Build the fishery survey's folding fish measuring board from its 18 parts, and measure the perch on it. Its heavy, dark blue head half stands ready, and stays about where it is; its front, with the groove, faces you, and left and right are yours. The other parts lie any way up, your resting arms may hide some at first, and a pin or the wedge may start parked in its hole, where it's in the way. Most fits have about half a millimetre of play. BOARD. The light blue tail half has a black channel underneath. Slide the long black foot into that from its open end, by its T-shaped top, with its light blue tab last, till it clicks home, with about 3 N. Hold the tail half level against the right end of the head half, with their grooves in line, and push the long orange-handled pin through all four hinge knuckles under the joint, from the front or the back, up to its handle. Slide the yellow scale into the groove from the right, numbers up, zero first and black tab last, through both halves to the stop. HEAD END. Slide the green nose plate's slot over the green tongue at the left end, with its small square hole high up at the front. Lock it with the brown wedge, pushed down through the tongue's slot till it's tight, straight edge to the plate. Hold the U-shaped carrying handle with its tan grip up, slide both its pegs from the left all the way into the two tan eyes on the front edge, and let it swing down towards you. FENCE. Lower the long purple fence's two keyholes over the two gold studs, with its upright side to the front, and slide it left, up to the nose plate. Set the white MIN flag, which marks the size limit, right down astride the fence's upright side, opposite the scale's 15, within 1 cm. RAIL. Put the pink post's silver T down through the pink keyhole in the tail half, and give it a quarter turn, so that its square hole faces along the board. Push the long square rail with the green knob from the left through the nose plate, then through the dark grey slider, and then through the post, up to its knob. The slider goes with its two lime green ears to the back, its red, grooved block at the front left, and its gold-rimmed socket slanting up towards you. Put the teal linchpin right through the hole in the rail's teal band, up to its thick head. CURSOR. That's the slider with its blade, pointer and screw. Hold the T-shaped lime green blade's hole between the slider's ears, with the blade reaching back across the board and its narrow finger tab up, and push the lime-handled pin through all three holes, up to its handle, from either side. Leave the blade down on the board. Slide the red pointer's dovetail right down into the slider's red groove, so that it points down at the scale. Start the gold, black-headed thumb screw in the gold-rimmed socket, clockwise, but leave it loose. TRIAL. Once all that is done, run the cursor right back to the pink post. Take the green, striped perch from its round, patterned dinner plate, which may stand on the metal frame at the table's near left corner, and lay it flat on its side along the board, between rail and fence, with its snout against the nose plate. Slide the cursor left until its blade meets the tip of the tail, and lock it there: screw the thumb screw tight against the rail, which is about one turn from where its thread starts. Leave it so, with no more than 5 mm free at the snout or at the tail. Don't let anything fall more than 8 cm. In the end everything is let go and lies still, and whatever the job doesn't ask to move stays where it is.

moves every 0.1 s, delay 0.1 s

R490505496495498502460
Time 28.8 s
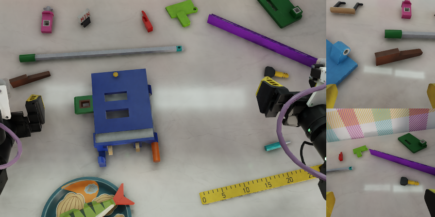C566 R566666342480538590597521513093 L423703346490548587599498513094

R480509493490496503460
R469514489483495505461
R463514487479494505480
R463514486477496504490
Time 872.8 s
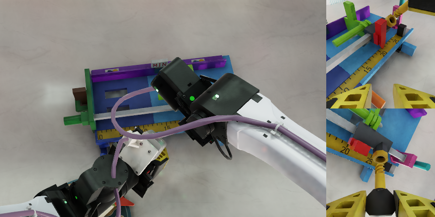C566 R532679328523588542571456555027 L505692317563539567573500432022

R504500497
R502500498
hold
hold
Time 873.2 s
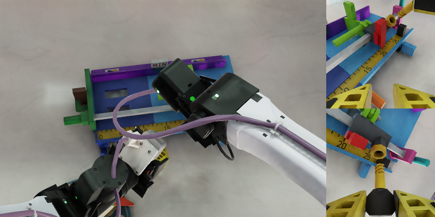C566 R533679327525588540570455555027 L505692317563539567573500432022

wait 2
R499501502502498502490
R499503502504497503490
R499505504505496504490
R496500508507496507490
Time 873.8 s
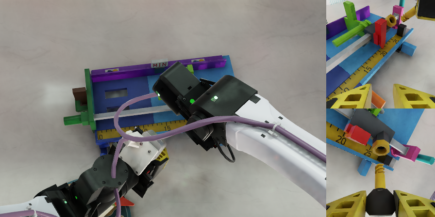C566 R535682326527588538568454557027 L505692317563539567573500432022

R493494513509497508490
R491491515509497508490
R491490512507498507490
R492491509506498506490
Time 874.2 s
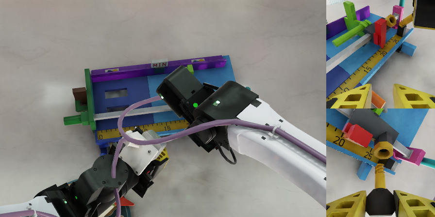C566 R535684328525588540568454557027 L505692317563539567573500432022

R493491507505499506490
R493491506505499506490
R494491506505499506490
R494491506505499506490
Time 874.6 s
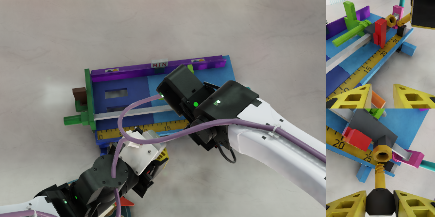C566 R535684328525588541568454557027 L505692317563539567573500432022

R495491504504499505490
R496493502503499504490
R497497501501499503490
R498500499
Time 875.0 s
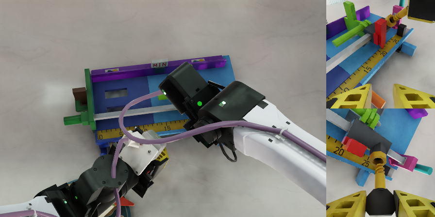C566 R534682330521587545569454556027 L505692317563539567573500432022

R498502499
R499502498
R499501499
hold
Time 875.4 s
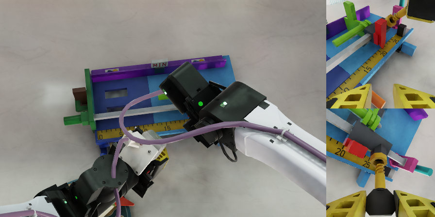C566 R533682330520587545569455556027 L505692317563539567573500432022

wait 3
R499500502
R498500503
R497501504
R497502505
R497503506
R497504508
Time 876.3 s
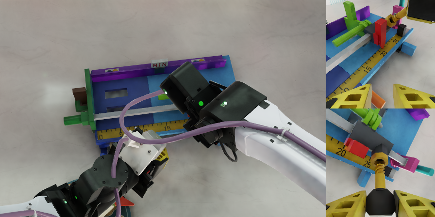C566 R533682330520587545570456556027 L505692317563539567573500432022

R496504507
R496504506
R496504505
R496505504
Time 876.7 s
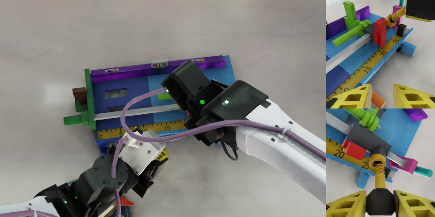C566 R534682330519587545570456556027 L505692317563539567573500432022

R496505504
R496505504
R496504504
R497502503
R497499503
R499498501
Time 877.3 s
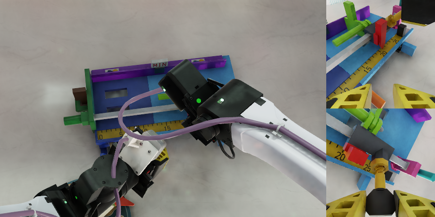C566 R533684331520587544570456556027 L505692317563539567573500432022

R499498501
hold
hold
hold
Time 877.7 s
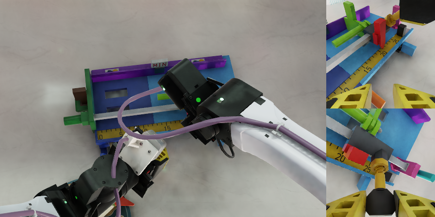C566 R532683332519587545570456556027 L505692317563539567573500432022

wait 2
R500502501501500500490
R500503502
R500504503
R500505504
R499506505
R500507506
R500507506
R500506506
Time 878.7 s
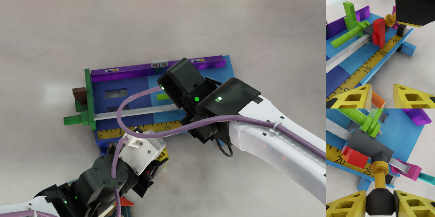C566 R532684332519587545570456556027 L505692317563539567573500432022

R500505504
R501504504
R501503503
R501503503
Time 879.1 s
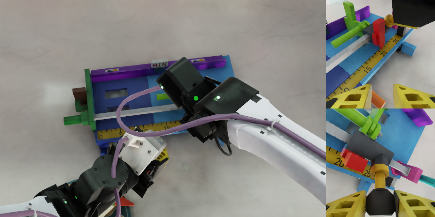C566 R532685333520587545569455557027 L505692317563539567573500432022

R501503503
R501503502
R501503502
R501503501
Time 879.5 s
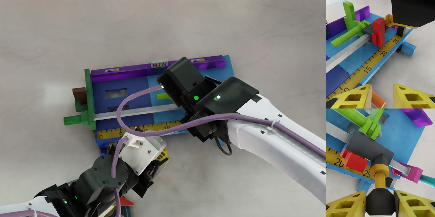C566 R532685333519587545569455557027 L505692317563539567573500432022

R501503501
hold
hold
hold
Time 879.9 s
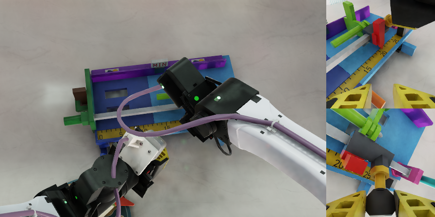C566 R532685334519587545570455556027 L505692317563539567573500432022

R501501501500505504490
R501501501499509508490
R501501501498514513490
R501501501498518518490
R501501501497520520490
R501501501497521520490
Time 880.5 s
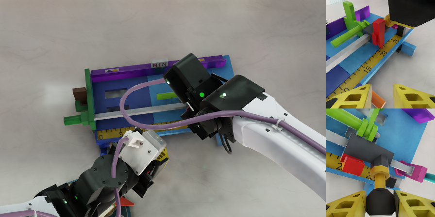C566 R532686334514589542579464549027 L505692317563539567573500432022

R501501501497521520490
R501501501497521520490
R501501501498521520490
R501501502498522520490
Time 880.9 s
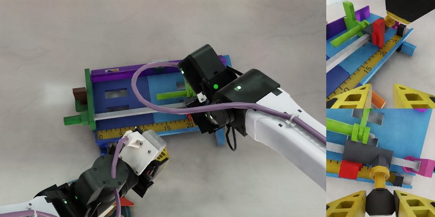C566 R532686334504593537592482535027 L505692317563539567573500432022

R501501502498522519490
R501501502497522519490
R501501502497522519490
R501501502497522519490
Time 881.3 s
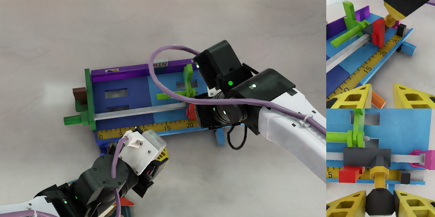C566 R532686333493594534598501518027 L505692317563539567573500432022

R501501502498521519490
R501500502498521519490
R501500502497521519490
R501500502497521518490
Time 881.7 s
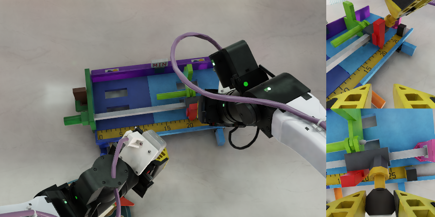C566 R532686333482592534598520500027 L505692317563539567573500432022

R501500502497519516490
R501500502498517513490
R501500501498512509490
R501500502499508505490
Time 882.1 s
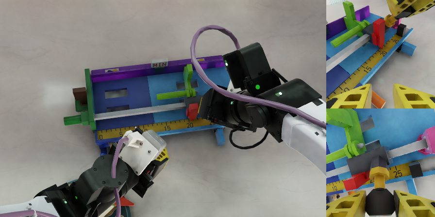C566 R532687333473590534593534484027 L505692317563539567573500432022

R501500501499505502490
R501500501500504501490
R501500501500503501490
hold
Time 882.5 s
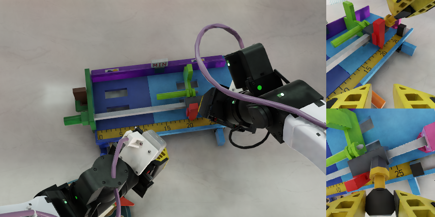C566 R532687333472590535591536480027 L505692317563539567573500432022

hold
hold
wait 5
R502500501500507505490
R503501501499512509490
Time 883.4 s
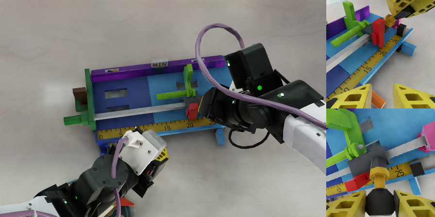C566 R532687333472589535590537479027 L505692317563539567573500432022

R502501501498516514490
R502500502497518516490
R502500502497520518490
R502500502496521518490
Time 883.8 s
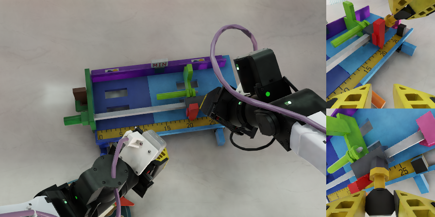C566 R532687333464585537581549467027 L505692317563539567573500432022

R502500502496521519490
R502500502496521519490
R502500502496521519490
R502500502496522519490
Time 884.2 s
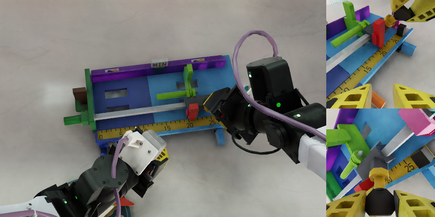C566 R532687333455579542563561452027 L505692317563539567573500432022

R502500502496522519490
R502500502496522519490
R502500502495522519490
R502500503495521519490
